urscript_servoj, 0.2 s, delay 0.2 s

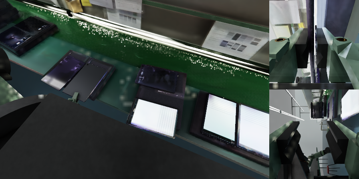R joints 49 -89 -43 -100 126 108 -12, 202 -366 241, 32 95 0, 0 0 -100, 33. L joints 133 98 -59 -85 -47 -72 133, 288 472 47, 96 27 -1, -1 0 -100, 8. Torso joints 597. Base. Head 23 60. Camera 100 25 710, 46 20 -86, 38 -92 -1
servoj([0.8587, -1.5475, -0.7542, -1.7420, 2.2030, 1.8765, -0.2075]) # right
rq_move(143) # right
servoj([2.3247, 1.7182, -1.0306, -1.4877, -0.8182, -1.2493, 2.3171]) # left
rq_move(228) # left
set_torso([0.597])
set_base([0.000, 0.000, 0.0000])
set_head([0.4006, 1.0462])

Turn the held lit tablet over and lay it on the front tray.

rq_move(140) # right
servoj([2.2770, 1.6980, -0.9981, -1.4233, -0.8584, -1.3162, 2.3036]) # left
rq_move(255) # left
set_base([0.000, 0.000, -0.0005])
